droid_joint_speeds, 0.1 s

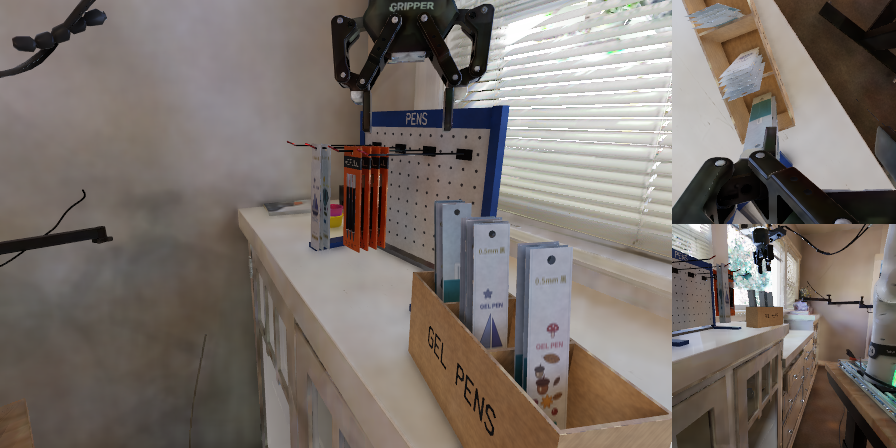R joints -23 -6 -1 -102 -8 94 -59, 457 -246 267, -10 -10 -99, -58 81 -2, 70. Camera 163 -463 272, 66 70 -27, 73 -68 0

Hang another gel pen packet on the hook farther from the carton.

[-0.07, 0.09, -0.13, 0.02, -0.05, 0.12, -0.49, 0.21]
